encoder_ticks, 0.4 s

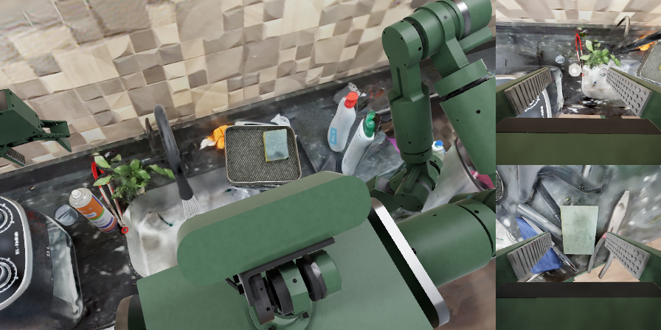R joints 23 98 77 142 145 41 -110, 247 -374 90, 12 13 -98, -60 -78 -18, 84. L joints -48 62 22 -90 -121 88 -55, 527 320 415, 21 0 -98, 0 -100 0, 85. Torso joints 344. Base. Camera 17 53 1031, 46 -18 -87, -36 -93 0
2315,3162,2927,3659,3700,2515,799,84,1502,2754,2294,1026,667,3045,1417,85,344,0,0,2048

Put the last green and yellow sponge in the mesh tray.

2272,3166,2937,3614,3705,2493,812,85,1502,2754,2294,1026,667,3045,1417,85,344,0,0,2048
